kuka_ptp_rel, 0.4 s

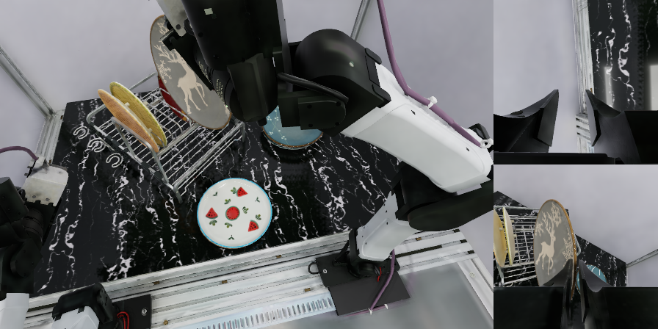R joints 71 91 121 -42 55 -15, 253 -14 491, 96 24 -12, 27 -86 43, 5. L joints 7 31 40 -43 -20 40, 186 412 200, 72 43 -54, -7 -74 -67, 36. Camera -120 2 716, 56 -11 -82, -20 -98 0

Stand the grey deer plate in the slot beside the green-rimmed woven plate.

R: PTP_REL {A1 -3.75, A2 8.39, A3 6.19, A4 3.36, A5 -3.83, A6 -1.98}
R: GRIP(0.0)
